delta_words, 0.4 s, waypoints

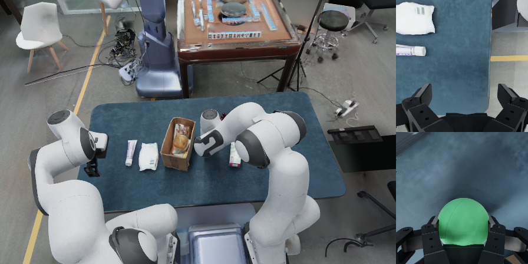R 34 1160 647, 1 100 0, -63 1 -78, 51. L -431 890 432, 2 100 -1, 6 -2 -100, 85. Camera 1192, -2 83 55, 100 2 0

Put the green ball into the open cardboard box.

R left 2 up 57 away 1 cw 4 close 40
